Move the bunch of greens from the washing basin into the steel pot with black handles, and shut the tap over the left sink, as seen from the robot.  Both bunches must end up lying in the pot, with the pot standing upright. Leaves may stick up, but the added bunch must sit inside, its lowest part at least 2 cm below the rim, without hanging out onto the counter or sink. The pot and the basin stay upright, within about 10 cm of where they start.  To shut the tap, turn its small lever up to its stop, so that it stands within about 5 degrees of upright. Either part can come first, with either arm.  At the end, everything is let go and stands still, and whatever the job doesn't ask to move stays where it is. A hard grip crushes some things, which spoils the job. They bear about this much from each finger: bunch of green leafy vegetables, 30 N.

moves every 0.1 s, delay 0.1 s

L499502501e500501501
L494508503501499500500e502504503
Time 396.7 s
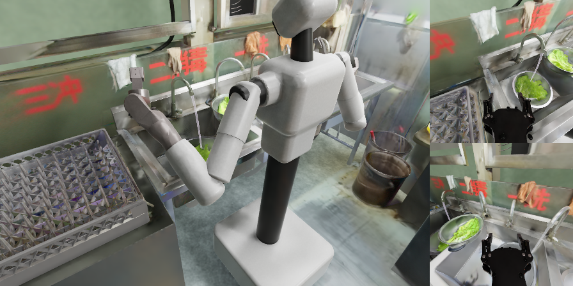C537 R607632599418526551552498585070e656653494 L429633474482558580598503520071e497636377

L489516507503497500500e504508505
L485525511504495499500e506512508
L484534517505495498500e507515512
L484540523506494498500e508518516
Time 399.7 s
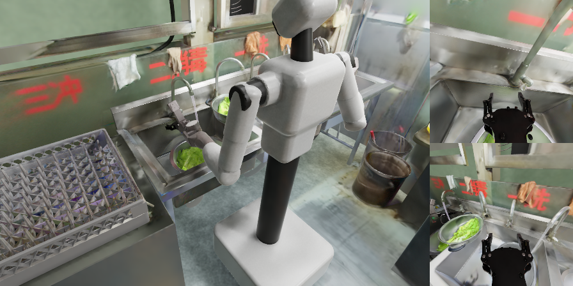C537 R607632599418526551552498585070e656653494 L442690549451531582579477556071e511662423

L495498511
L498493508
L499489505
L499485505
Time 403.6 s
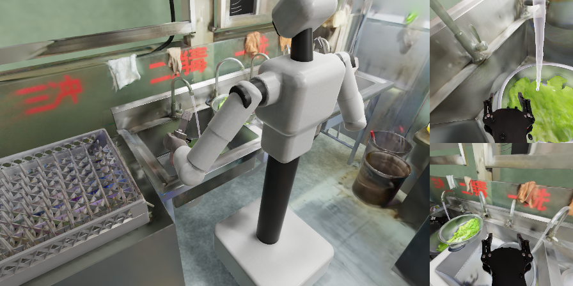C537 R607632599418526551552498585070e656653494 L455710531500557582592531478070e481645405

L498505494
L498501498
L498501498
L498501498
L498501498
L498501499
L498501499
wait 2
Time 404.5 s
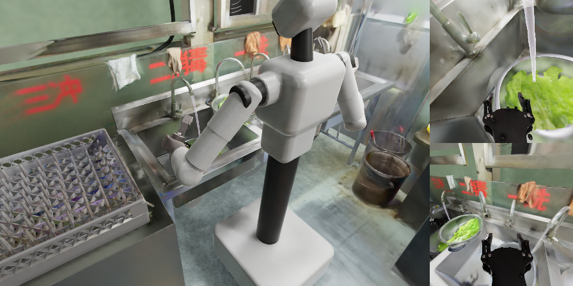C537 R607632599418526551552498585070e656653494 L455712529500559581592532477070e480643404

hold
L507501503500503499500e499501503
L527506511499510499500e498503511
L555513520497521499500e498506522
L581518523496531499500e497508533
L594521518494538500500e495507541
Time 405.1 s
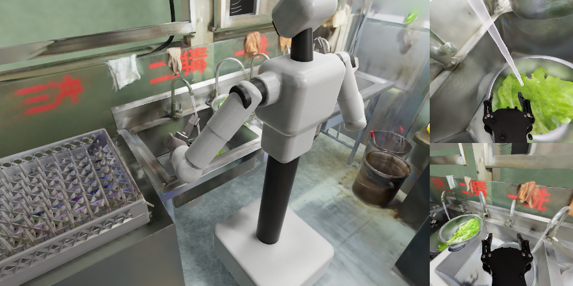C537 R607632599418526551552498585070e656653494 L475717535523562575582529451070e479645411

L597525506491544503500e494504548
L588527491489548507500e494500553
L567528477486549512500e494495554
L539528466485547516500e494490553
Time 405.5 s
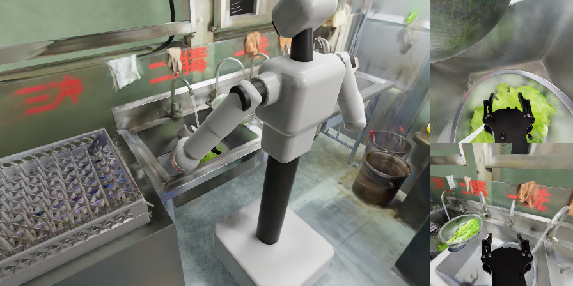C537 R607632599418526551552498585070e656653494 L510729529555576536530522407070e478645429

L512523465485543518500e495487549
L490518467486536519500e497486541
L480510477489526516500e498487531
L483504487494515511500e498491519
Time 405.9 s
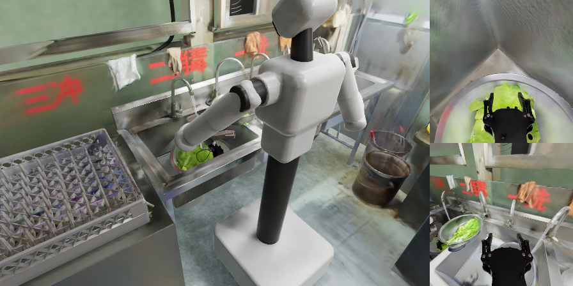C537 R607632599418526551552498585070e656653494 L511736516544590496481505402070e476642444

L492501496498506505500e499496508
hold
hold
hold
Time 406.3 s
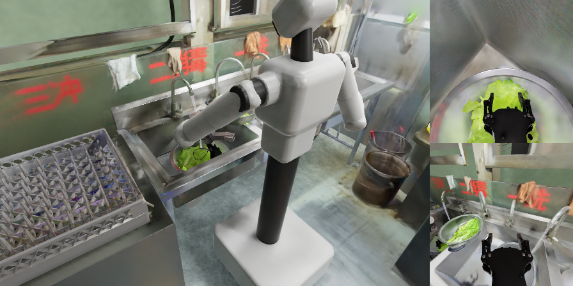C537 R607632599418526551552498585070e656653494 L507737514537592489472500404070e476640448

hold
L500506501
L500512501499501499500
L500515500
L500514500
L500513500e502497510
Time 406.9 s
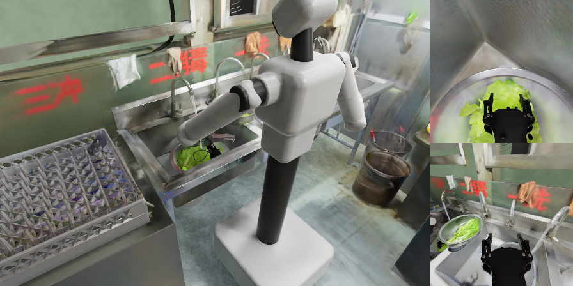C537 R607632599418526551552498585070e656653494 L507741515538592488471500404070e478640451

L501513500e502496511
L498511500
L499509500
L500508500
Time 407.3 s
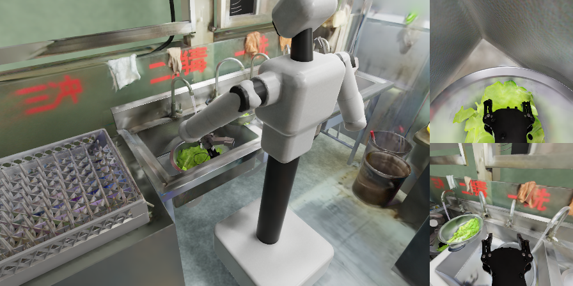C537 R607632599418526551552498585070e656653494 L507745515538592488471500404070e479640454

L498506501
L496504501501500502500
L494503501501500504500
L495502501501500504500
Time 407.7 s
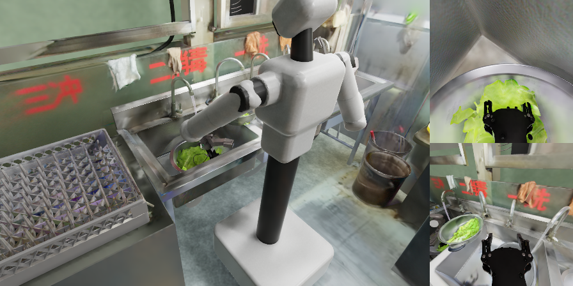C537 R607632599418526551552498585070e656653494 L506747515536593488470500405070e480640455

L496502502501500503500
L495502502501499503500e496495502
L495501501e495494502
L493501501501500503500
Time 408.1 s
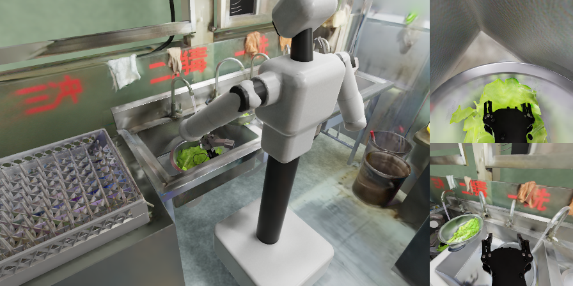C537 R607632599418526551552498585070e656653494 L505748516532594490470500405070e479639455

L493502501501500503500
L493502501501500504500
L492503501501499504500
L492503501501499503500
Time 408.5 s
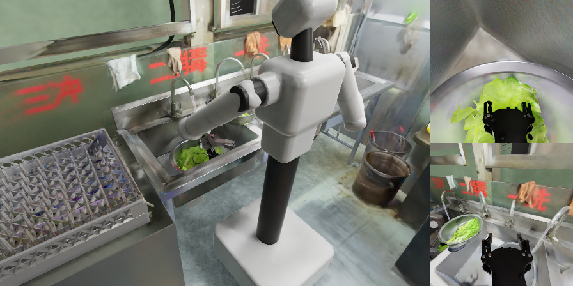C537 R607632599418526551552498585070e656653494 L504748517529595491470500405071e479638455

L492503500501499503500
L493503499500499503460
L495504498500499502460
L496505498500499501460
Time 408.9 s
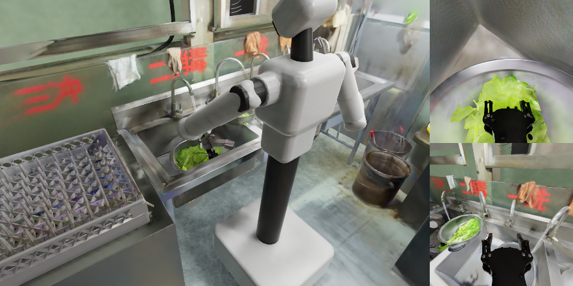C537 R607632599418526551552498585070e656653494 L503748517527596492470500405065e478638455

L496505498500499501460
L496505498500499501460
L496505498
L496505498
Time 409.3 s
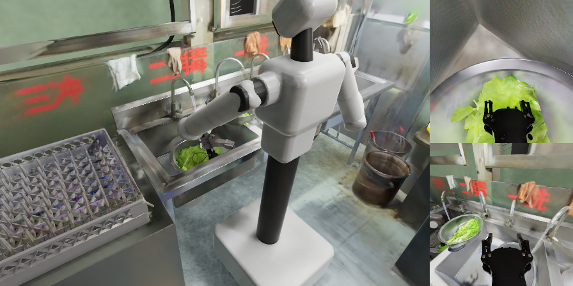C537 R607632599418526551552498585070e656653494 L503748517527596491470500405065e478639454

L496505498
L496504498
L496504498
L496505498
L496505498
L496504498
L496504498
L496504498
L496504498
L496504498
L496505498
L496504498
L500502499500496499490e500502497
L511494501500489493490e498504489
L523482503500481486490e495507478
L528467506500476480490e494508469
L523454512501472477490e493507464
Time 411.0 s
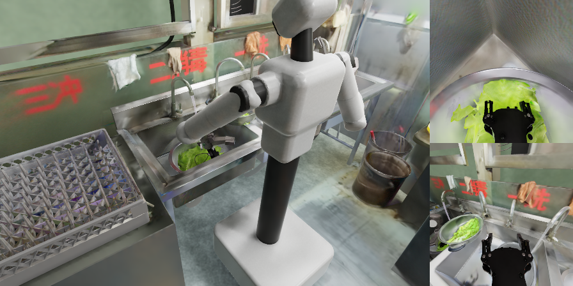C537 R607632599418526551552498585070e656653494 L510742518544590499493502400064e477640448

L512446514501473477490e493505462
L502445512501477480490e494503465
L496452510501482484490e496501472
L496469505501489490490e498501482
